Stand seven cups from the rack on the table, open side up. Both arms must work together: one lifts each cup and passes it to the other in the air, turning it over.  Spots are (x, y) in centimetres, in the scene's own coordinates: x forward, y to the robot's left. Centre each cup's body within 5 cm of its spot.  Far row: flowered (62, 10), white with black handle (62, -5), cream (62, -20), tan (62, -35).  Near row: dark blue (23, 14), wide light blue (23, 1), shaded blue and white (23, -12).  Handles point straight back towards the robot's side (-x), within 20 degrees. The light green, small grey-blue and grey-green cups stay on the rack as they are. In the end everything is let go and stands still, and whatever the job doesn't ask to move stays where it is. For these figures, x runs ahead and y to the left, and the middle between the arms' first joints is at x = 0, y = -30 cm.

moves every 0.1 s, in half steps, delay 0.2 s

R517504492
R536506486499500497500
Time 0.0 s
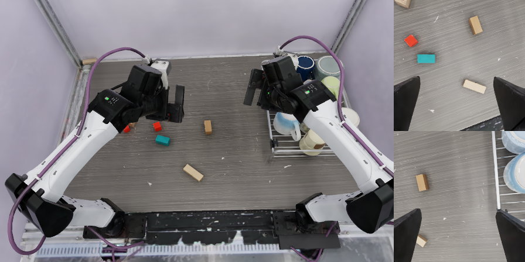C560 R539668371493572569597520489089 L469668362527572564596487474090

R562514477500500493500
R580510472504500491500
R577508473504498491500
R575512476505496489500
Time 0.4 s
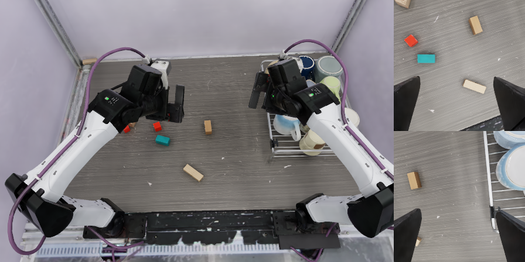C560 R547672369496574568598518486089 L469668362527572564596487474090

R573518477505496489500
R567522480503494488500
R568518481505494489500
R569512484508492488500
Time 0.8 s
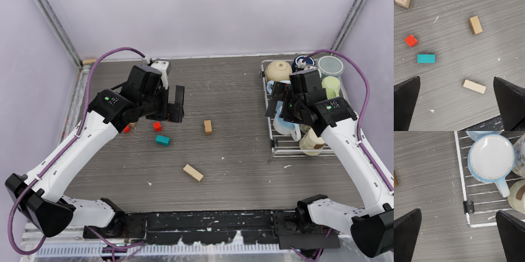C560 R560677363502575566598512484089 L469668362527572564596487474090

R565514486508492488500
R566514485508492488500
R568512486508492488500
R564512488508492488500
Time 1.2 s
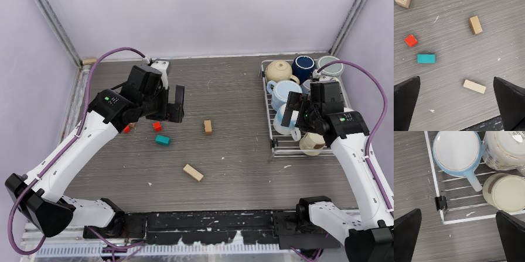C560 R571681359506575566598507482089 L469668362527572564596487474090

R559514492508490488500
R546512497510488490500
R538512502510488490500
R531506504508488491500
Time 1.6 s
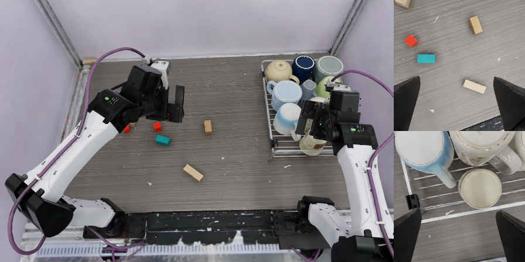C560 R582685355510575565598503481089 L469668362527572564596487474090

R526500508510488492500
R517494511509490494500
R510498514509492494500
R506500516511492495500
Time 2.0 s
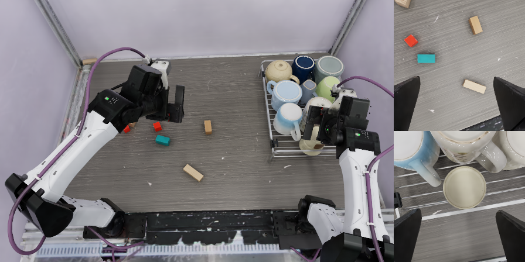C560 R587688353511575565598501482089 L469668362527572564596487474090

R507504514509494497500
R509504516509496497500
R510500517509496497500
R509498518509496497500
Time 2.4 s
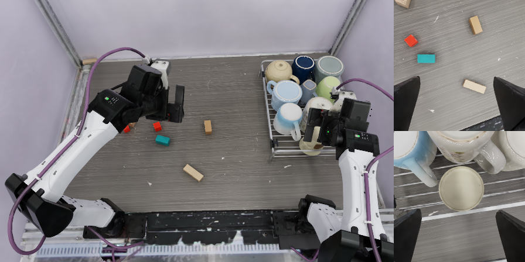C560 R587690354511575565599500484089 L469668362527572564596487474090

R508496517509496497500
R504494515509496497500
R503492514507496497500
R504490512507496497500
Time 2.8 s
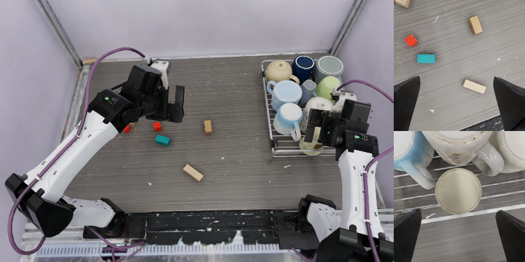C560 R588691354511574566599499485089 L469668362527572564596487474090

R504490512507498497500
R504490512508498498500
R502490511506498499500
R502492508
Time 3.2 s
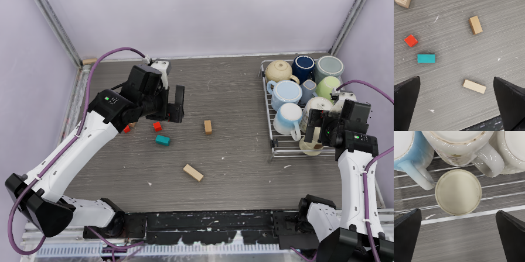C560 R588691355511573567599499485089 L469668362527572564596487474090

R499496504
R501496503
hold
hold
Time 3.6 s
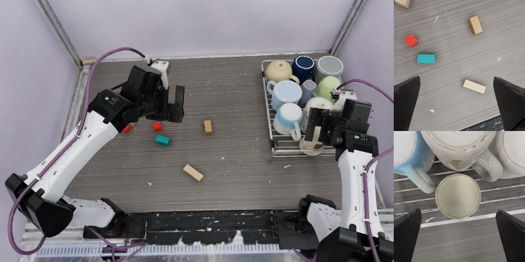C560 R588691356511572568599499486089 L469668362527572564596487474090

hold
R499508504
R500518507
R502538516
R500556517
R500566522
R502560526
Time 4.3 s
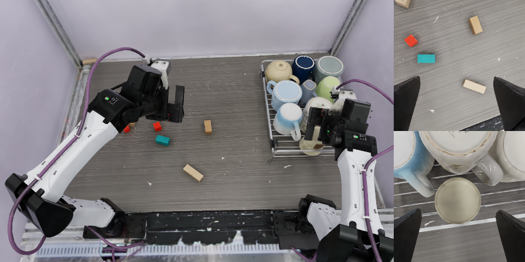C560 R589694357510572568599499486089 L469668362527572564596487474090

R505546525
R501534523506502499500
R500522517506502499500
R499516512
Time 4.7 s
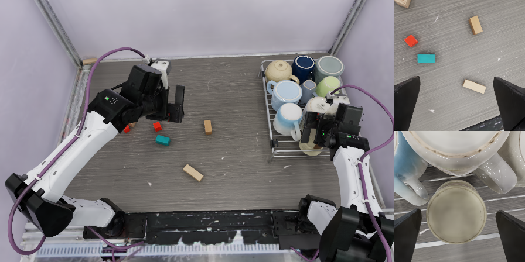C560 R590703360510573567599499486089 L469668362527572564596487474090

R498512506
R496512502
R496510499
R495512497
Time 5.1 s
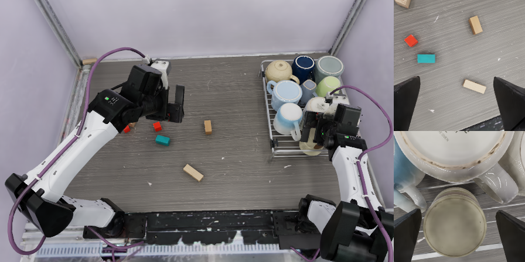C560 R590704362511571569599499486089 L469668362527572564596487474090

R495512494497502501460
R495512494497502501460
R495510494497502501460
R497510493497502501460
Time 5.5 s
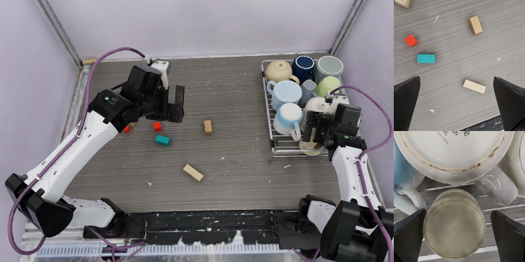C560 R590704362510571570599499487066 L469668362527572564596487474090

R497510493497502501460
R497510493497502501460
R498488492 L501500506498500496467
R500466490 L502500511495500489467
